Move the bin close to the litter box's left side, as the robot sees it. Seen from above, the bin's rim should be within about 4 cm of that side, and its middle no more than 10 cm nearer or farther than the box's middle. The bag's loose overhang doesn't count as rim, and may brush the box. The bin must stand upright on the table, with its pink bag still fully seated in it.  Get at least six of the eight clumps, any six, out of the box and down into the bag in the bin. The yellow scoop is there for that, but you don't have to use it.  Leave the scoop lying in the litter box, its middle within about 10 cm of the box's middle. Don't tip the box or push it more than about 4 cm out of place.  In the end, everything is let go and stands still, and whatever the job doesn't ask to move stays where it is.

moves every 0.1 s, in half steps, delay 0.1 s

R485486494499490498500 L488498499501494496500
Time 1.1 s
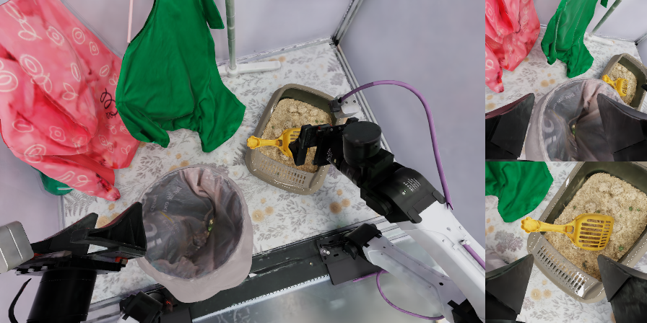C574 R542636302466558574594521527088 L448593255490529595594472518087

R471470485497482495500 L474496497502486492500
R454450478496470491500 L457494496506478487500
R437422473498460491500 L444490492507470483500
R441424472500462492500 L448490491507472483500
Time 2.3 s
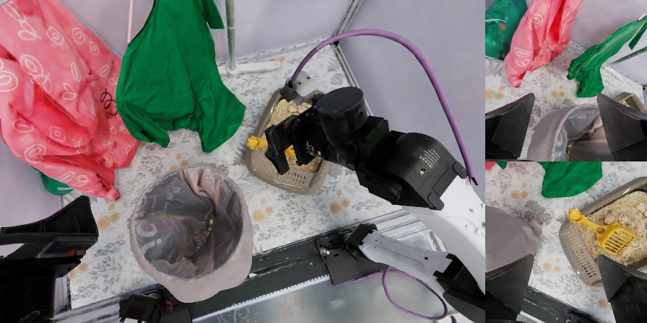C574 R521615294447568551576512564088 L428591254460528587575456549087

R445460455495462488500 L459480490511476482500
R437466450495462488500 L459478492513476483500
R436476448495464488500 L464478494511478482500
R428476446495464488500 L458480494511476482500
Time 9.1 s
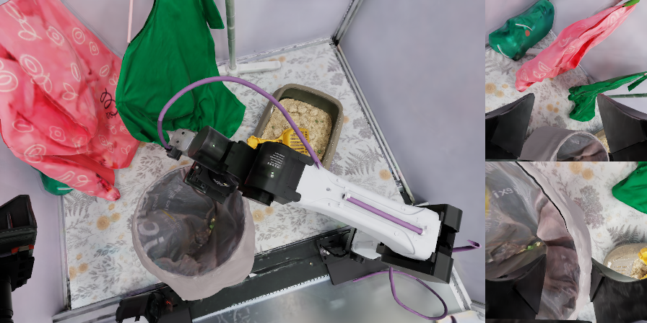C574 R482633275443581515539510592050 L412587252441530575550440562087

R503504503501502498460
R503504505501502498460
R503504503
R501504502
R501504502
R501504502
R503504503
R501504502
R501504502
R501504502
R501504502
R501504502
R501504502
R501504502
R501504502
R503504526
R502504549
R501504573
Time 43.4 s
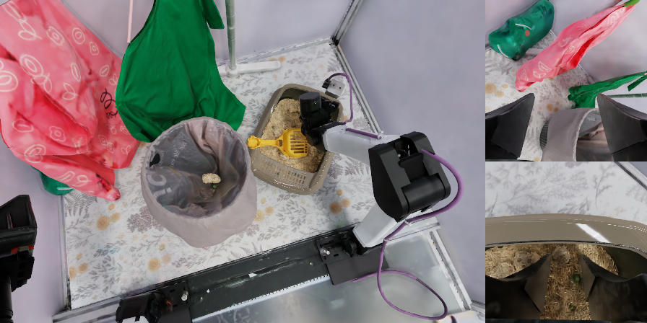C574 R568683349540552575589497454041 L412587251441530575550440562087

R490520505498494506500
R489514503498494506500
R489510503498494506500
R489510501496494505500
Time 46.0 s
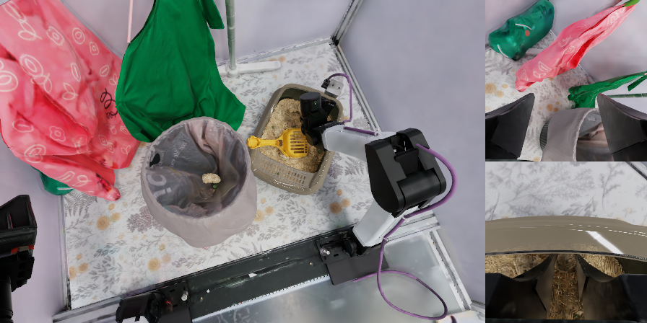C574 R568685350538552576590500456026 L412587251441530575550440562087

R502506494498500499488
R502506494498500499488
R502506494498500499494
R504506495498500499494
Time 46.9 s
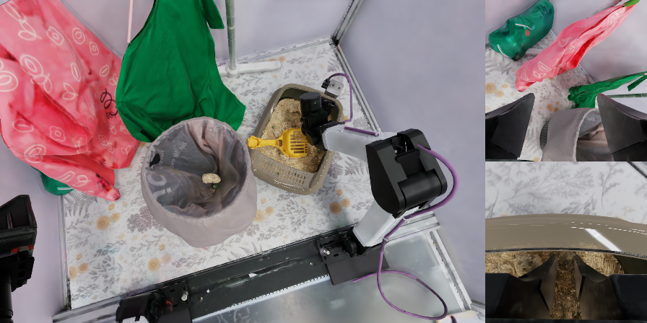C574 R567685349538555575590498456023 L412587251441530575550440562087

R454354451506490502500
R462360474515494504500
R452348478519488506500
R444350477517482505500
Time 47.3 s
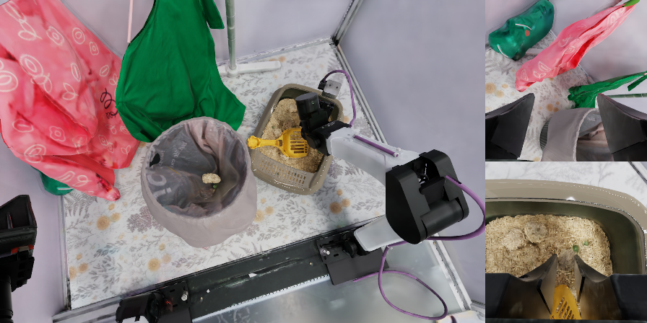C574 R562675339534560573593493463023 L412587251441530575550440562087

R425334470515470506500
R435346487521476508500
R433340487521472508500
R431346478515468506500
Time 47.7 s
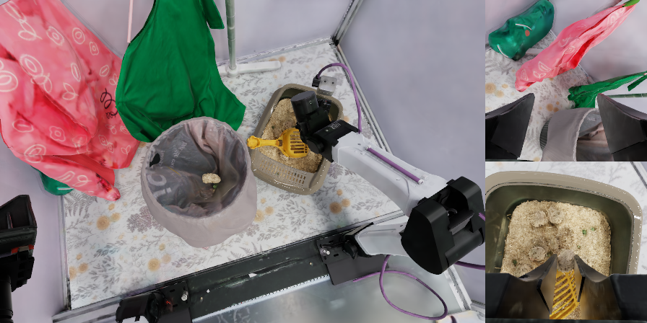C574 R553661333524561575597493475023 L412587251441530575550440562087

R416338465512458503500
R432354476517466507500
R435346473516466509500
R437348467514464508500
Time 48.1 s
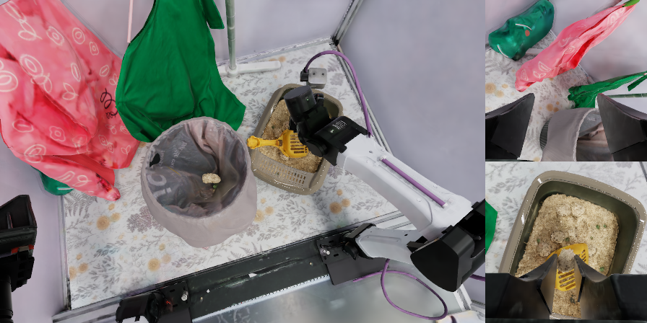C574 R543648327510564576600492494023 L412587251441530575550440562087

R446368478515470506500
R434354470516464509500
R434350462514462508500
R448364470516470509500
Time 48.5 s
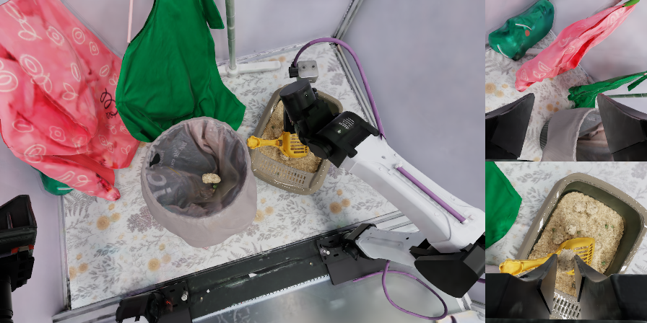C574 R534637322497567574599492511023 L412587251441530575550440562087

R435356466516466511500
R433364458510462507500
R418356447508454509500
R403356440510448509500
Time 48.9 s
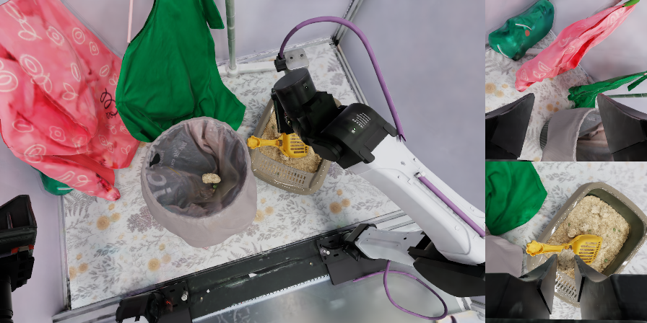C574 R524622316483567572595493529023 L412587251441530575550440562087

R412388439506452508500
R421412441505454506500
R437430450505462506500
R435438452507462506500
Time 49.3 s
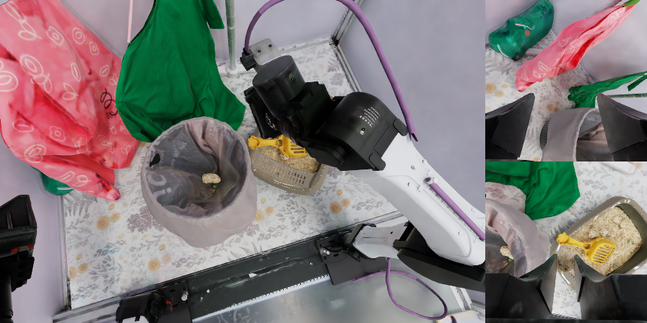C574 R510611307465570563585495552023 L412587251441530575550440562087

R429438450507462510500
R432438455511464514500
R427448456510464515500
R427456456510464515500
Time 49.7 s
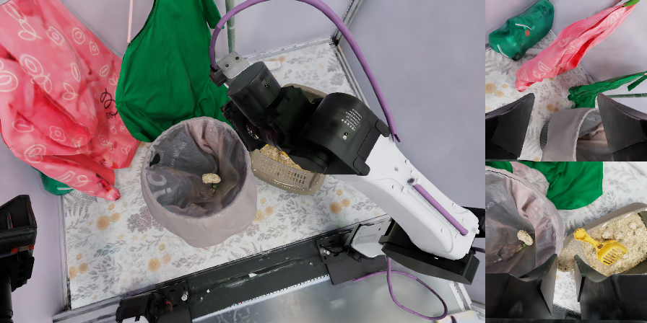C574 R500611299457574552574496567022 L412587251441530575550440562087

R426458460511466518500
R422468460509464517500
R419474462509464517500
R415478465509464519500
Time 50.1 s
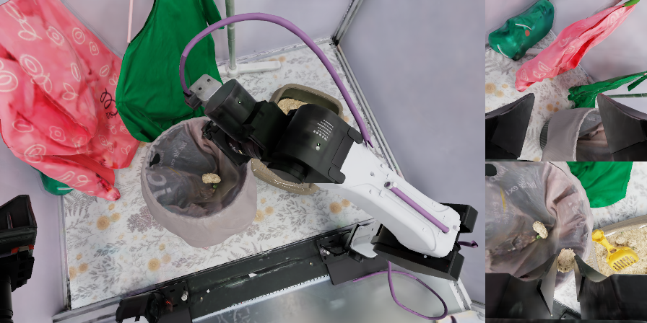C574 R492615291451577540561498579022 L412587251441530575550440562087

R416490467509468517500
R419500472509470517500
R421510477508472517500
R437498488509480517500
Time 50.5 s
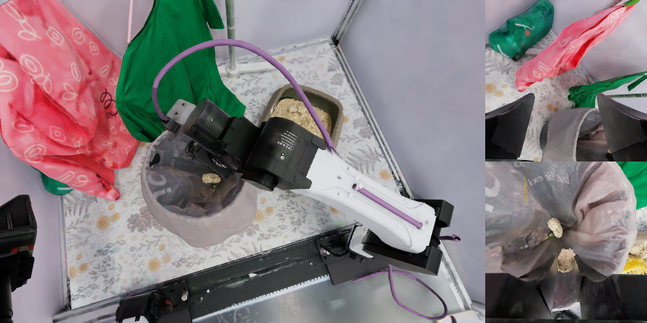C574 R484622285448581529548500587022 L412587251441530575550440562087

R443508496508486515500
R449516497509488513500
R451528498507488510500
R452516500509490513500
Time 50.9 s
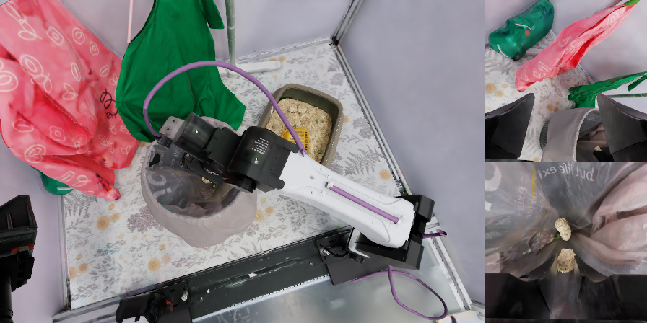C574 R480632282451584522542501591022 L412587251441530575550440562087

R455520505507494512500
R458516509509496513500
R462516510509496513500
R462514510509496511500
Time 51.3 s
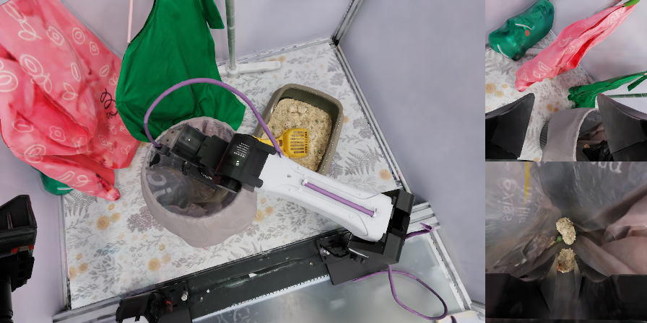C574 R479643281456588517540502592022 L412587251441530575550440562087

R462502510511498514500
R461492512512498516500
R464486510511498518500
R463484512511498518500
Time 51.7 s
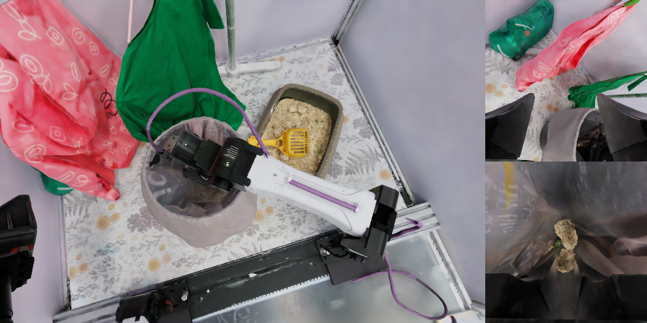C574 R479650280460591515540502592022 L412587251441530575550440562087

R463482512511498518500
R463482512512498516500
R464482510512498516500
R466482511512498516500
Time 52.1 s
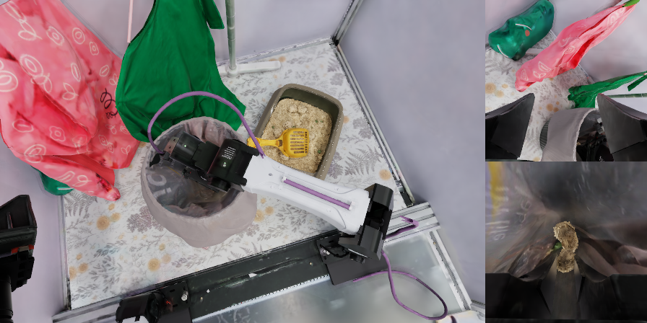C574 R479653280462591514540502592022 L412587251441530575550440562087

R466480511511498518500
R465474513511498518500
R465470513513498518500
R465466513513498520500
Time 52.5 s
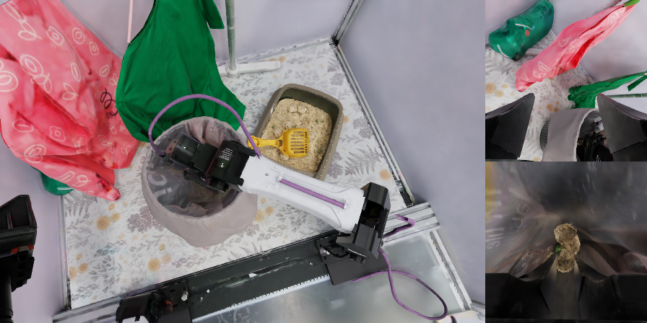C574 R479656280463592514540502592022 L412587251441530575550440562087

R465462513513498520500
R465460513513498520500
R465460513513498520500
R468462511513498520500
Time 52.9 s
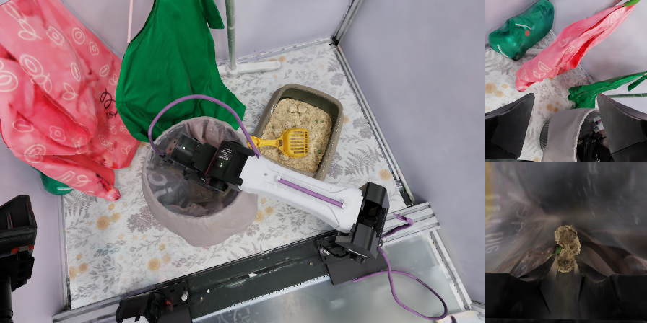C574 R478656280463592514539502592022 L412587251441530575550440562087

R472464511511498518500
R481466509508500515500
R491470508505500510500
R498474506505502506500
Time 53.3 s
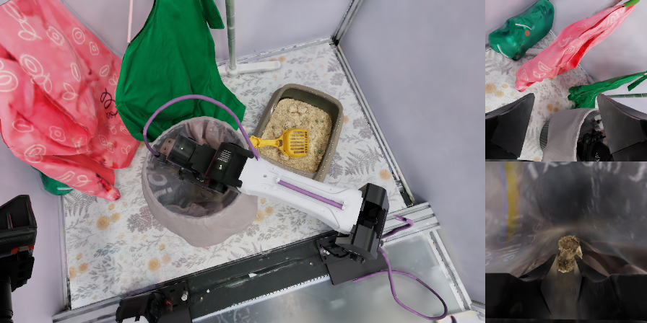C574 R474654281457589516538502592022 L412587251441530575550440562087

R501480502
R501488502
R501496502
hold
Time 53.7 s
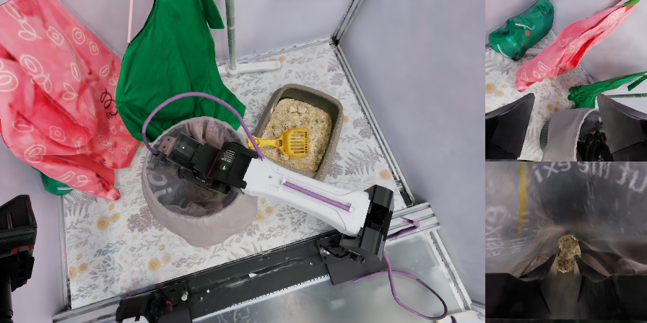C574 R474652281455588518538501592022 L412587251441530575550440562087

hold
hold
R500498500500500500523
R500500500500500500523
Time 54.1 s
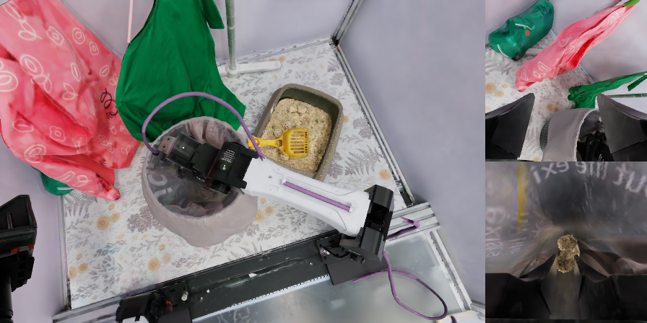C574 R474651282455587518538500592024 L412587251441530575550440562087

R502502499498500499519
hold
hold
hold
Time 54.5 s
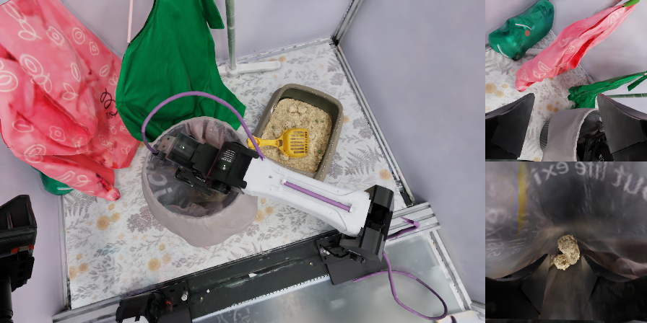C574 R474651282455587518538500592044 L412587251441530575550440562087

hold
R502476499501500504500
R502448501503500511500
R502400501508500521500
R499356502512500531500
R503332505515500536500
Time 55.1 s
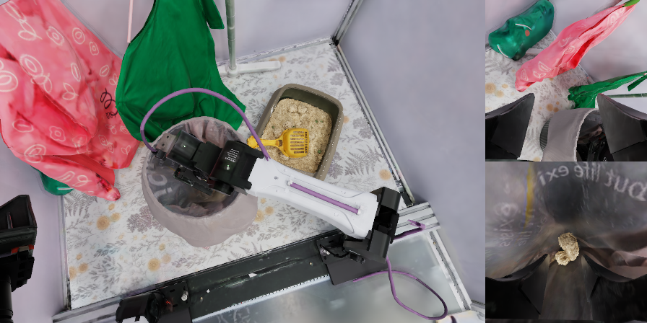C574 R474645281451585520538500592044 L412587251441530575550440562087

R508330509515500536500
R530352525510502530500
R547374539508504523500
R563418556502506513500
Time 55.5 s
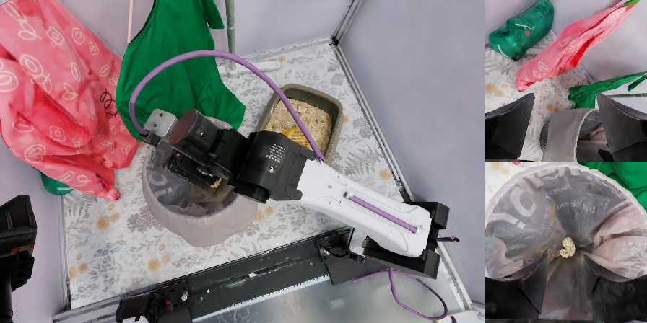C574 R474616283434570527539500592044 L412587251441530575550440562087

R571448563500508506500
R570470558497504503500
R549484539
R546492541496500501500
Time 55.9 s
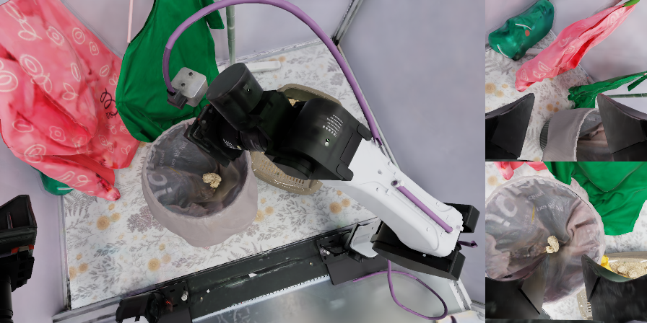C574 R485606293433566533545501589044 L412587251441530575550440562087

R550498544496502501500
R561502553496504501500
R555504547
R554518545494506498500
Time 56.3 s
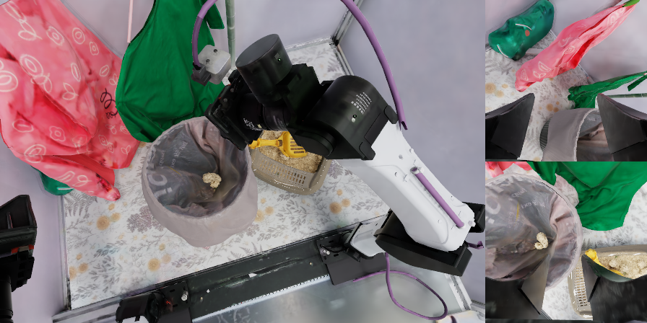C574 R494604300434566535549503587044 L412587251441530575550440562087

R550538542490506497500
R556554552487510496500
R547550547488510497500
R542548550490512499500
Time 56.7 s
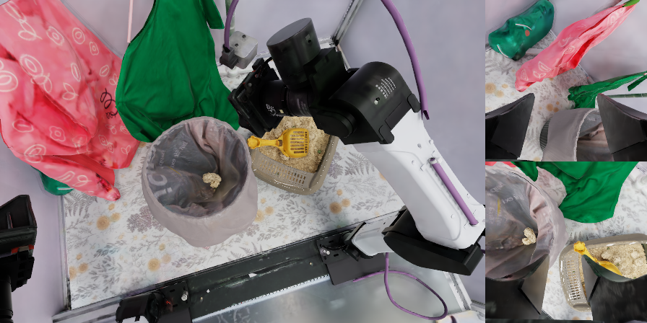C574 R503607307437568537555505584044 L412587251441530575550440562087

R537548546491514502500
R543556552491518502500
R535546550493516502500
R531550551493520504500
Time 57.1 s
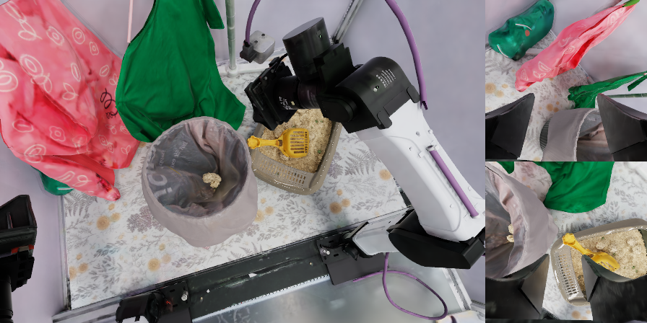C574 R511614313443572539562507578044 L412587251441530575550440562087

R529556550493522504500
R536572554489528503500
R530560548491524504500
R531560551493528504500
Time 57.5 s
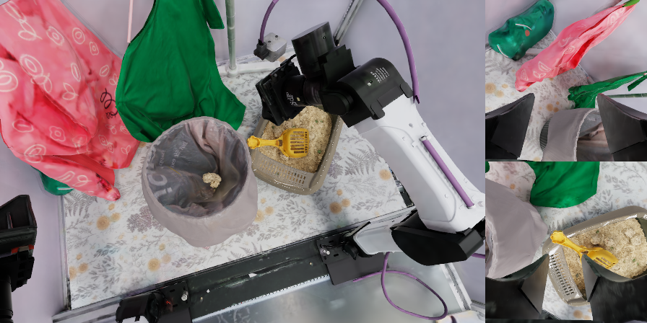C574 R517622318448575540570511571044 L412587251441530575550440562087

R531564551493530504500
R540580555489534501500
R534564547491528502500
R533566551493530502500
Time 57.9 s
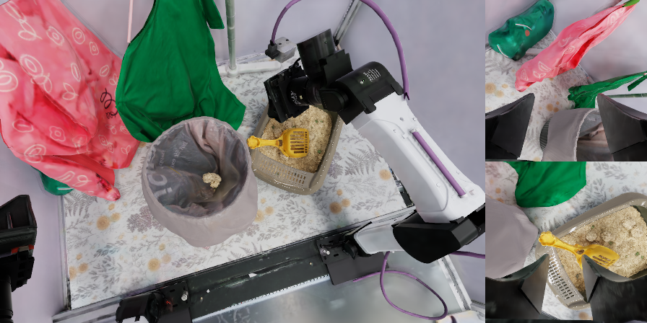C574 R522630323453577543578514561044 L412587251441530575550440562087

R532576553492530500500
R542596556486534498500
R536584548488528499500
R537592551486530498500
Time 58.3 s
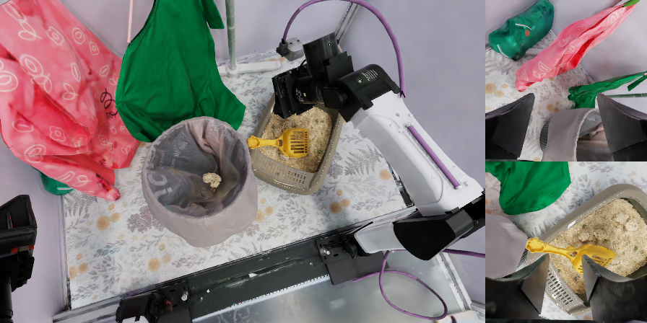C574 R528636328458578546585516551044 L412587251441530575550440562087

R538600549486530498500
R543608552484534497500
R539600545487528496500
R535604537487526496500
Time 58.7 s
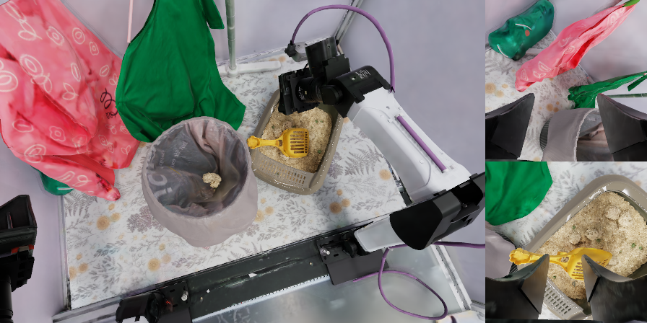C574 R533645333464581547591517538045 L412587251441530575550440562087

R528602531490522497500
R529602529490520499500
R529600527490520497500
R526586524492516498500
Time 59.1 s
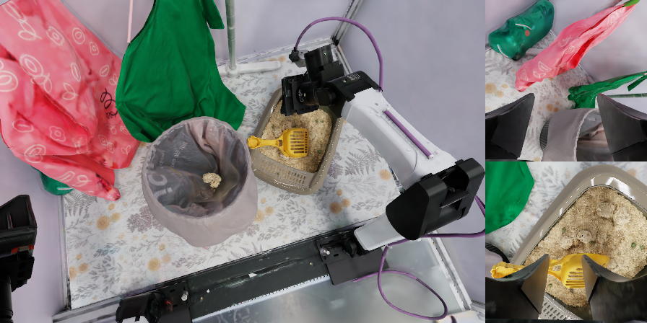C574 R536655336469583547594518530045 L412587251441530575550440562087

R520576516494514498500
R516570511496510499500
R516568509496508499500
R517566507494508498500
